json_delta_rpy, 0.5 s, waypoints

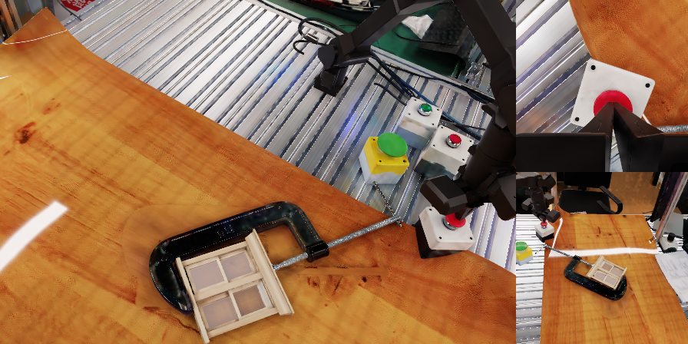R 279 347 103, 12 14 -98, 78 -63 1, 0. Camera 824 176 691, -57 -22 -79, -50 86 12

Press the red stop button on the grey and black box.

{"arm": {"position": {"x": -7.1, "y": -9.7, "z": 66.4}, "rotation": {"roll": 0.0, "pitch": -0.2, "yaw": 0.0}, "grip": 0.48}}
